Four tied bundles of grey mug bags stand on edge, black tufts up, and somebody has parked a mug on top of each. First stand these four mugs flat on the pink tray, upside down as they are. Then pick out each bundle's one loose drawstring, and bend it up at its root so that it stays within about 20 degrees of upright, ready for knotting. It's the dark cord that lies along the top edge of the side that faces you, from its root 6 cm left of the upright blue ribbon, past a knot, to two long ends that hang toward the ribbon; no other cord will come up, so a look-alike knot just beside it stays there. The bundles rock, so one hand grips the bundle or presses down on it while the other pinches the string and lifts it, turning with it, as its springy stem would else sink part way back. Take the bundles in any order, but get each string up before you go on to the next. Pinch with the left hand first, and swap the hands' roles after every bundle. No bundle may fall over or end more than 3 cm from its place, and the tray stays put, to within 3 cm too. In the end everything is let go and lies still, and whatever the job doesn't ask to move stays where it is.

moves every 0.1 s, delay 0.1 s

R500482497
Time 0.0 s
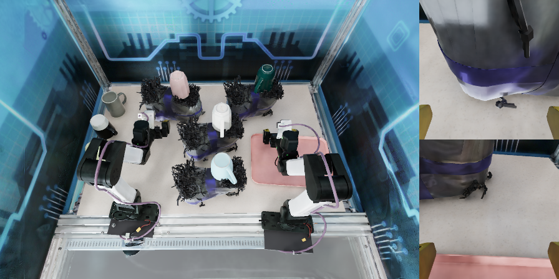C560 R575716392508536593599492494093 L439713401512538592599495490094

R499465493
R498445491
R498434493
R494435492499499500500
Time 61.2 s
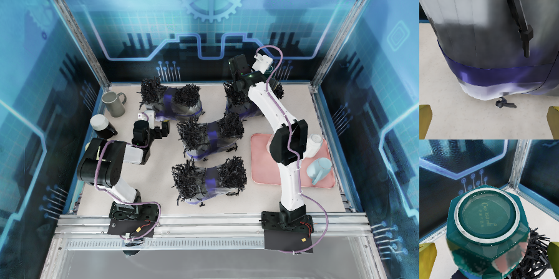C560 R557670432562540567574499432092 L439714401512538592599495490094

R506514515499497501500
R501510510499496502500
R499508507499496502493
R500508506499497502493
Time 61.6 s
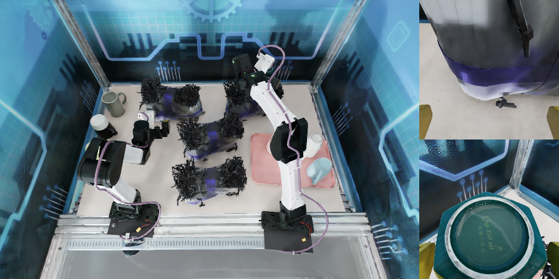C560 R559672435562540568574499433090 L439714401512538592599495490094

R500508505499497501486
R501508505499498501486
R501506504499498501486
R501502503500499501486
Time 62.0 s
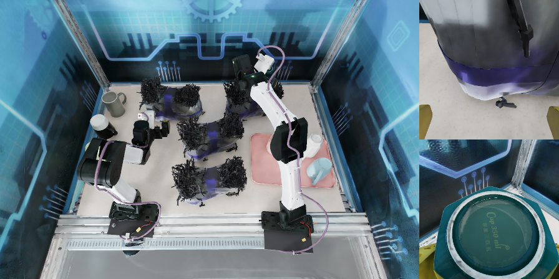C560 R559674436561541568575498434075 L439714401512538592599495490094

R501502503501499501493
R500502502501499501493
R500496501502500502493
R500489500503500502490
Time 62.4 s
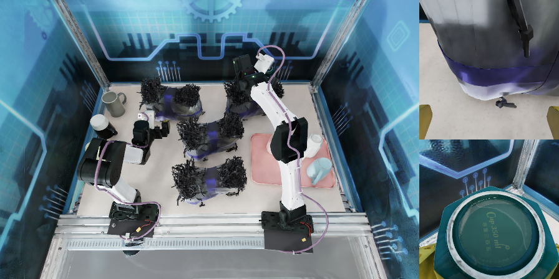C560 R559674437561540569576498435075 L439714401512538592599495490094

R500484499503500502490
R500478499504500502490
R500467499509500503490
R500457499514500503490
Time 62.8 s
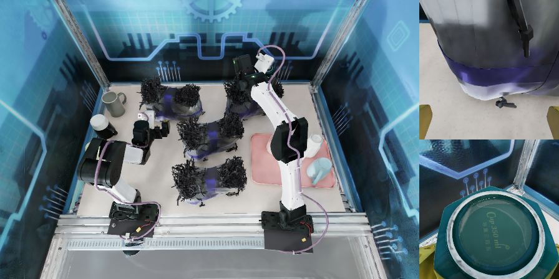C560 R559674437560540569576498435075 L439714401512538592599495490094

R500447499518500504490
R500438498523501505490
R501440497521501505490
R502443494518502504490
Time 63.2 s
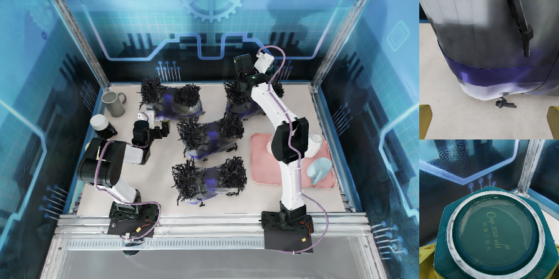C560 R558672438559537572577503436075 L439714401512538592599495490094

R503447492515502503490
R503452490512502502490
R504454489511502502490
R504455489511502502490
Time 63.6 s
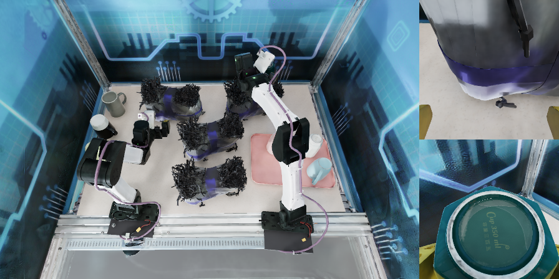C560 R558669439558534574577507436075 L439714401512538592599495490094

R504457490510502502490
R503467492508502501490
R502482495505502500490
R500495499
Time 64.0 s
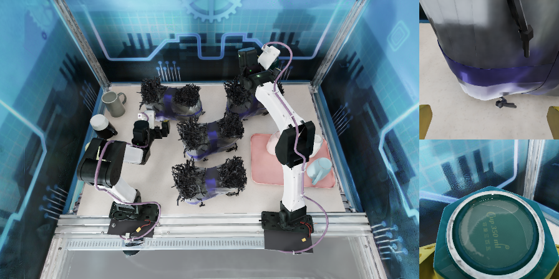C560 R559658437558529576576515436075 L439714401512538592599495490094

R499502501
R499503501
R498503502
R498503502
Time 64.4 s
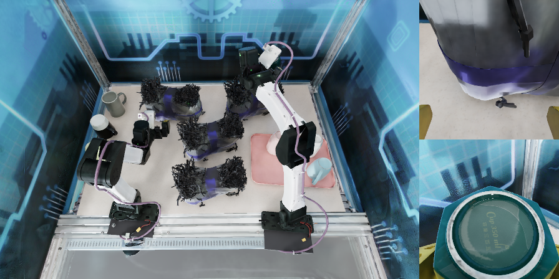C560 R560656436559527576575515436075 L439714401512538592599495490094

R498503502
R498503502
R498503502
R498503502
R498504502
R499505501
R499506501
R499506501
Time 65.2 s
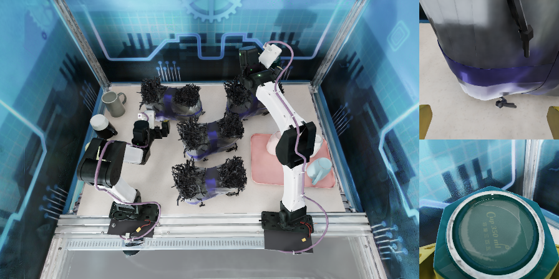C560 R560656436559527576575516436075 L439714401512538592599495490094

R499506501
R499506501
R499505501
R509509492493494498490
R518512483488489498490
R525513473484483498490
R532498466485480500490
R533485462488479501490
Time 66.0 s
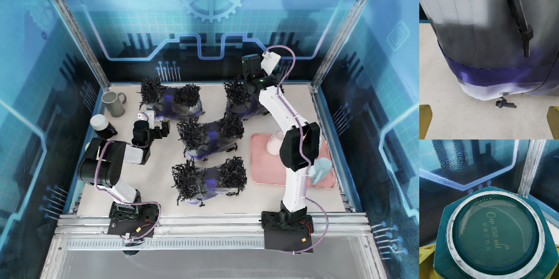C560 R563667433553538576581502442075 L439714401512538592599495490094

R528484460489477502490
R520495459487475501490
R516506458485473501490
R507508469488478501490
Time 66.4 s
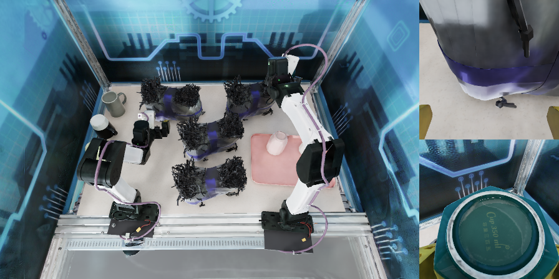C560 R574664421540547579590496456075 L439714401512538592599495490094

R504508467489478502490
R502507463490476502490
R501505466492480503490
R503502461493480503490
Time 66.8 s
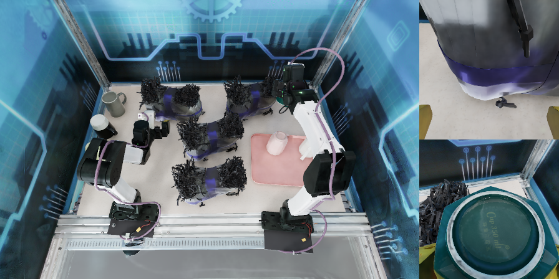C560 R578669412526558577596491474075 L439714401512538592599495490094

R498502459495478504490
R496505460495479504490
R494506457496478505490
R490506456497477506490
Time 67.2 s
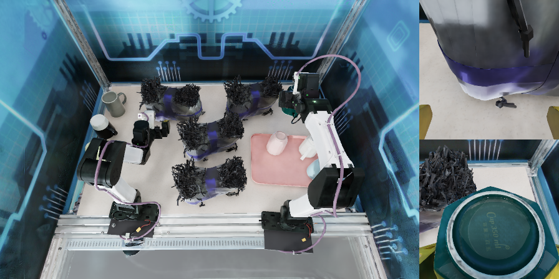C560 R581672402515564576599490489075 L439714401512538592599495490094

R488507456498477506490
R484507454499476507490
R481507454501475507490
R480508455502476508490
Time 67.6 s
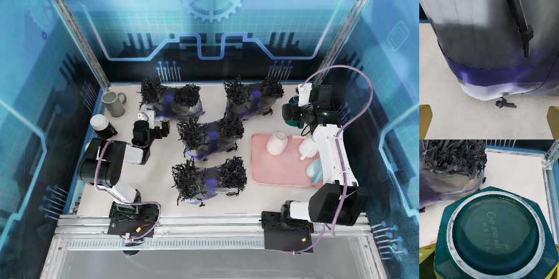C560 R582675389500567574600492506075 L439714401512538592599495490094

R476508454503476508490
R473507454505475509490
R472506457506476509490
R469506456508476510490
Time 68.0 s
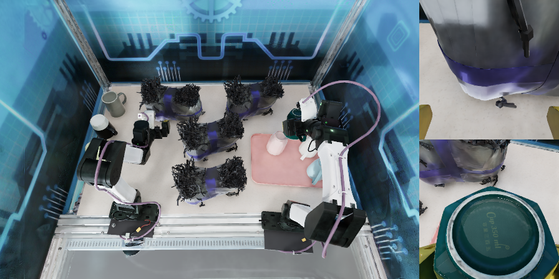C560 R580679376486566574597496523075 L439714401512538592599495490094

R466507456509475511490
R466507459509476511490
R466511460509477512490
R465516461510477512490
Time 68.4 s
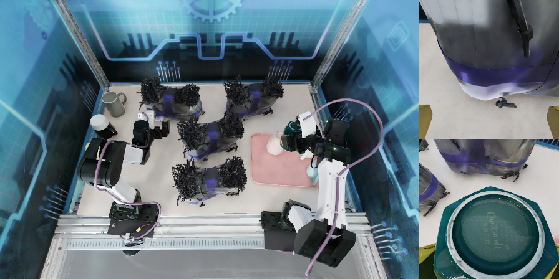C560 R575683363469560574592498540075 L439714401512538592599495490094

R465521460510477513490
R468526467509480512490
R471530474508483511490
R473533479508485510490
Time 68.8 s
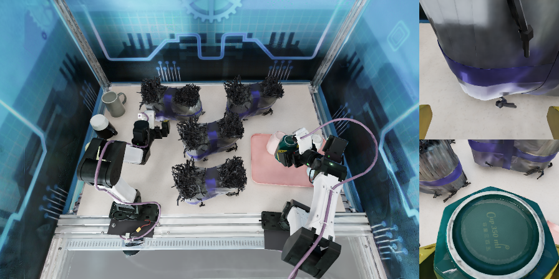C560 R571692354458555572586501550075 L439714401512538592599495490094

R479518487508488508490
R484516494509491507490
R487517499510492507490
R487525498508494507490
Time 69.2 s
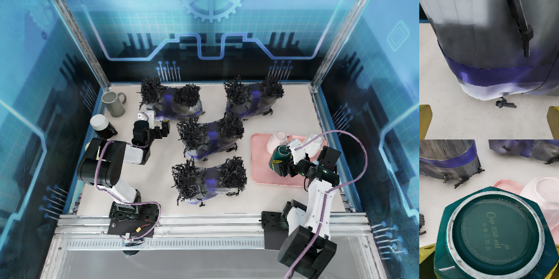C560 R568705350452553569583502556075 L439714401512538592599495490094

R488517498507495507490
R489511500507495507490
R490508500507495507490
R489510498505495508490
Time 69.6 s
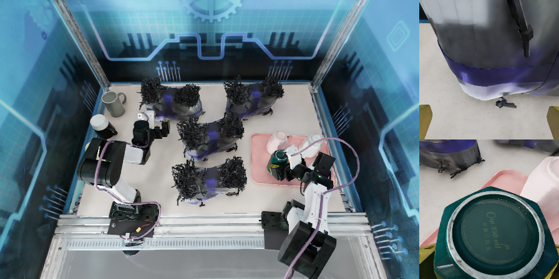C560 R568712350452553570583500556075 L439714401512538592599495490094

R488509497505495508490
R488503497505495508490
R488501497506495508490
R488500497505495508490
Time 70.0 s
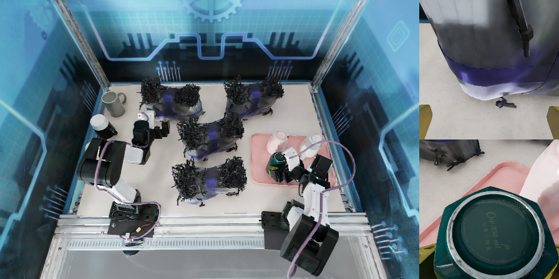C560 R568716350452553570582500557075 L439714401512538592599495490094

R487503496504495508490
R487504495504495508490
R487504495504495508490
R487501495504495508490
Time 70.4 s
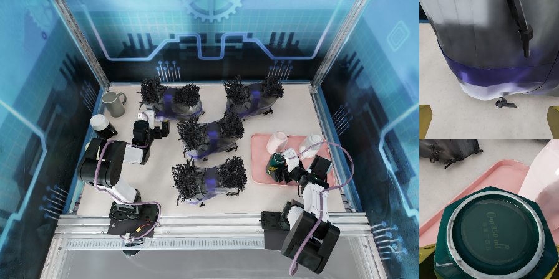C560 R568719351452552571582499557075 L439714401512538592599495490094

R487499494503495508490
R487499493502496508490
R487499492502496508490
R487499492501496508490
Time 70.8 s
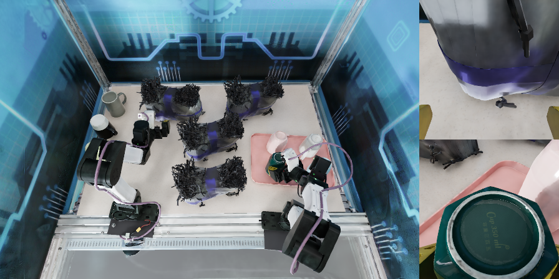C560 R568719351452551571582498557075 L439714401512538592599495490094

R487499492501496509490
R487499492501496508490
R488499493500496508490
R490498494500496507490
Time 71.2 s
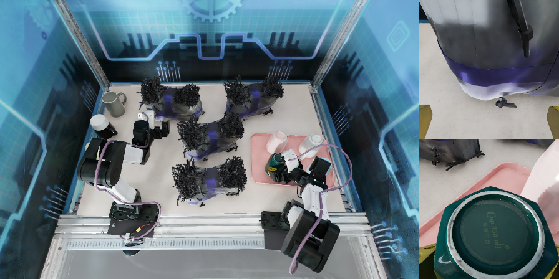C560 R567719350450549572581499558075 L439714401512538592599495490094

R493498496499497505490
R496498498499499503490
hold
hold
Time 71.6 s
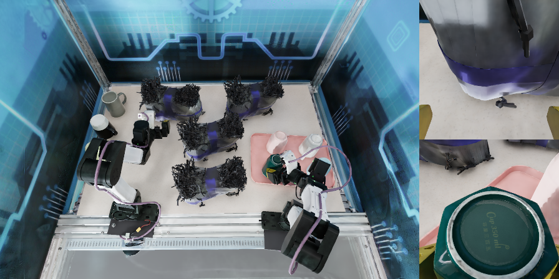C560 R565719349445546570580503560075 L439714401512538592599495490094

hold
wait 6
R501499501
hold
hold
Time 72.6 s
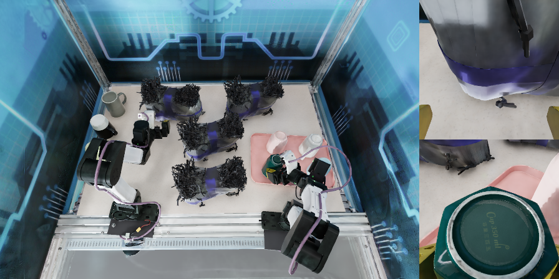C560 R565719349445546570580504560075 L439714401512538592599495490094

hold
hold
R502499501501500499518
R501500501501500499518
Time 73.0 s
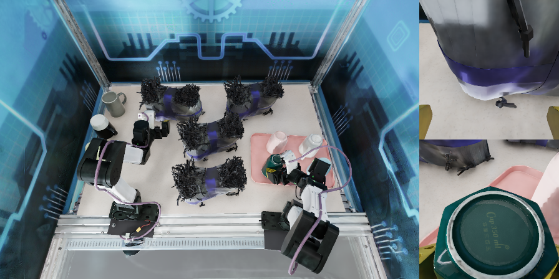C560 R565718349445546570580504560077 L439714401512538592599495490094

R501500501501499499514
hold
hold
hold
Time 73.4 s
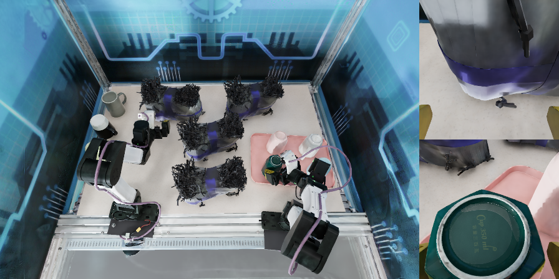C560 R565718349445546570580504560092 L439714401512538592599495490094

R503486498 L499487490
R505472495 L499474480
R506460491 L497461476500500500488
R503457486497499502500 L496460475498500500488
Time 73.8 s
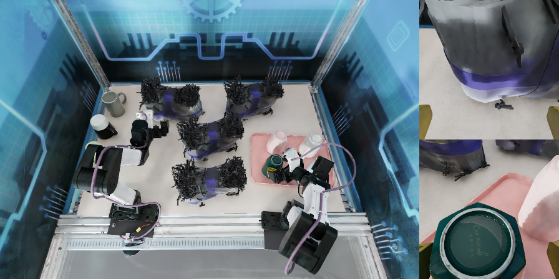C560 R567712350447545572580499560092 L439706399512534593599495489091

R496460499494497502493 L495468479493500501480
R491463513491496502493 L496468484491500502486
R488473524490495502486 L497469491491502505481
R493484530488499501490 L498475492491504507488
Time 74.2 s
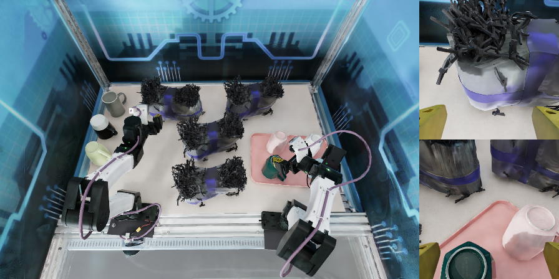C560 R567694353444543571576494564084 L438690394512532594599495489067

R498491533488502499495 L498484493490506510494
R502496525491504498500 L499494492491505508500
R502491529495504497493 L501495494492507509494
R499491532495503497493 L502494496493508510494
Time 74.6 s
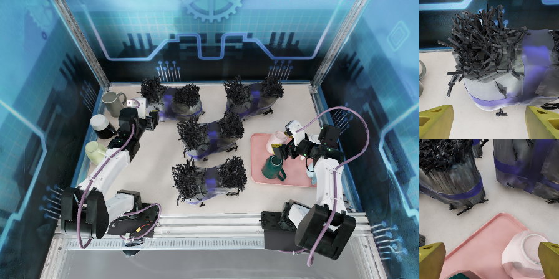C560 R565689363441549564574500568074 L437685393512540591599502486056

R495489539495501496493 L502490498494510511500
R498492531496503496500 L502491499496508509500
R496493530497504496489 L503497499495508510500
R492494531497504497491 L504501500494509511500
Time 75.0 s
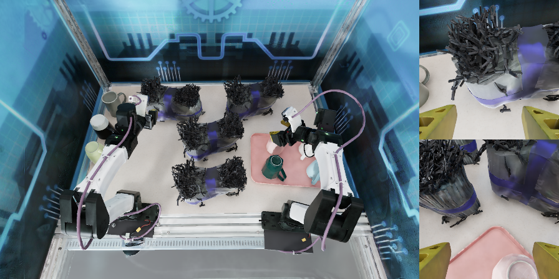C560 R561684373440552561571500570063 L438682393514544589597510479053

R487492539497503497495 L504500502494510512500
R493495532498504497500 L504499502495509509500
R491496531498504497493 L503500501495509509494
R488497532498504498493 L503501501494509510494
